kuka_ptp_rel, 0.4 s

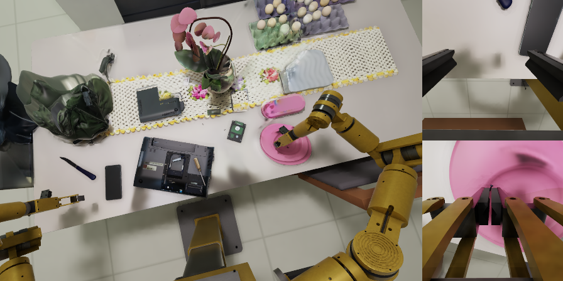R joints -39 27 47 -100 76 103 26, 400 -442 49, -1 4 -100, 31 -95 -4, 3. L joints 33 49 -64 -115 -78 135 -70, 350 484 133, 2 -2 -100, 2 -100 2, 91. Camera 300 -98 1052, 18 -4 -98, -22 -98 0

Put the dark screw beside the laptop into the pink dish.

R: PTP_REL {A1 -4.36, A2 -8.21, A3 -0.50, A4 0.13, A5 2.00, A6 -6.55, A7 -3.89}
R: GRIP(0.0)
